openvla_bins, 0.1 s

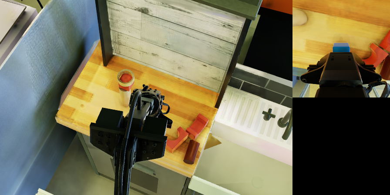R 13 74 941, 1 44 90, 98 19 -10, 29. Camera 912, 0 -46 -89

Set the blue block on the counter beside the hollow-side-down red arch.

128 129 130 128 128 128 0
